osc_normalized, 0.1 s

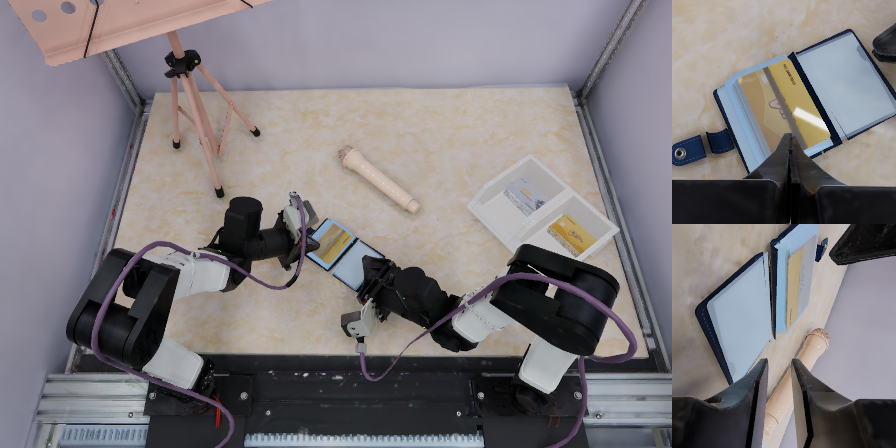R 250 -16 46, 55 70 -45, 28 35 89, 19. L 295 94 59, 40 -81 -44, -90 -44 1, 0. Camera -158 15 962, 48 3 -87, 1 -100 -3

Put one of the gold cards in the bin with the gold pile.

[0.014, 0.021, -0.010, 0.004, -0.003, 0.002, 0.60, 0.000, 0.000, 0.000, 0.000, 0.000, 0.000, 1.00]
